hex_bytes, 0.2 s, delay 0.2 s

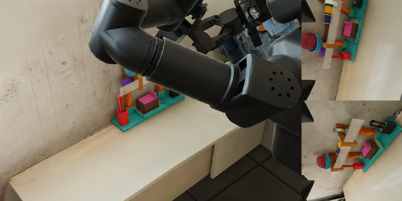R 128 619 1108, -87 50 -1, 1 0 -100, 108. L 1 624 988, -41 87 28, -57 0 -82, 107. Camera 904, 0 61 79, 100 0 0

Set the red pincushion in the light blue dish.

done
